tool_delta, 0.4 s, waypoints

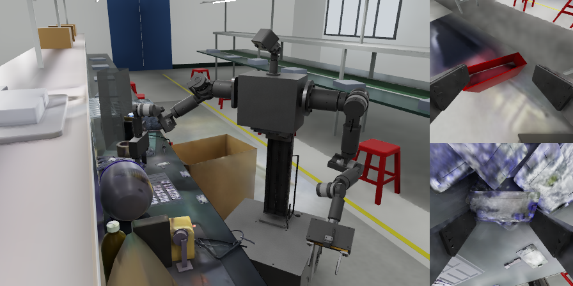R -383 713 1619, 0 100 4, 18 -4 98, 72. L 386 830 985, -36 66 -66, -88 1 48, 86. Base. Head -43 49. Camera 730, 0 34 94, 100 0 0

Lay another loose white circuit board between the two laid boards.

R500499473500500500491 L500500500500500500500 B500500500
